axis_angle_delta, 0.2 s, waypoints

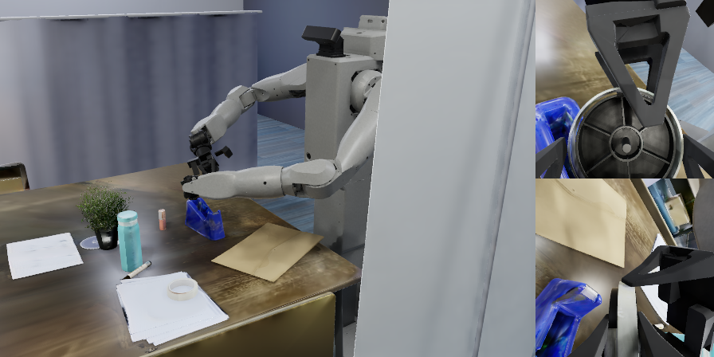R 493 -193 215, 19 84 -50, 57 32 75, 21. L 522 -176 200, -66 -68 -32, -75 56 34, 88. Base. Head 0 58. Camera 1379 1458 895, -53 -77 -34, -82 57 0

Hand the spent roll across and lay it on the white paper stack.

right position: 0.1 -0.1 0.0; rotation: -0.53 -0.66 -0.54 0.1; gripper: 0.7
left position: -0.2 -0.1 0.0; rotation: -0.42 0.44 -0.79 0.4; gripper: 6.6
base: 0.0 0.0 0.0
head: 0.0 0.1
